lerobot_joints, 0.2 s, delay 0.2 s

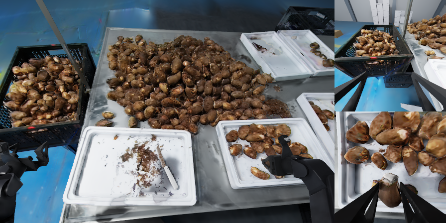R joints -1 74 3 -53 -72 35 55, 329 -689 81, 38 3 -93, 1 -100 -2, 46. L joints -2 -4 2 113 6 1 -42, 445 230 94, 93 0 -36, 1 -100 3, 99. Camera 185 -206 714, 53 -11 -84, -8 -99 8
{"right_j1.pos": -0.8, "right_j2.pos": 73.8, "right_j3.pos": 3.5, "right_j4.pos": -53.5, "right_j5.pos": -72.0, "right_j6.pos": 34.8, "right_j7.pos": 54.7, "right_grip.pos": 46, "left_j1.pos": -1.6, "left_j2.pos": -4.5, "left_j3.pos": 2.1, "left_j4.pos": 112.6, "left_j5.pos": 6.0, "left_j6.pos": 0.8, "left_j7.pos": -42.2, "left_grip.pos": 99}

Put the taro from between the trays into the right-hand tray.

{"right_j1.pos": -4.4, "right_j2.pos": 69.9, "right_j3.pos": 5.3, "right_j4.pos": -49.6, "right_j5.pos": -71.3, "right_j6.pos": 35.0, "right_j7.pos": 54.3, "right_grip.pos": 59, "left_j1.pos": -1.8, "left_j2.pos": -4.2, "left_j3.pos": 1.8, "left_j4.pos": 112.6, "left_j5.pos": 5.7, "left_j6.pos": 0.9, "left_j7.pos": -42.1, "left_grip.pos": 99}
